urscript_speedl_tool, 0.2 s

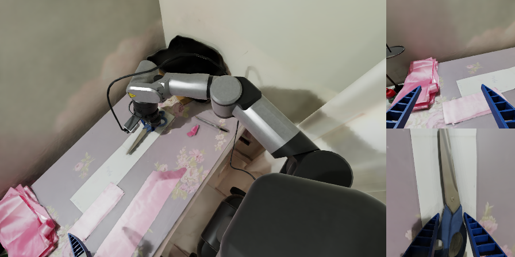R -192 730 330, -16 98 -11, -80 -7 60, 42. L -378 583 -115, -62 25 75, 78 3 63, 102. Camera 757, 1 92 40, 100 -1 0

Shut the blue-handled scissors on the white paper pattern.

speedl(in_tool([-0.003, 0.000, 0.032, 0.00, 0.01, 0.00]), a=5) # right
rq_move(255) # right
speedl(in_tool([0.000, 0.000, 0.000, 0.00, 0.00, 0.00]), a=5) # left
rq_move(0) # left
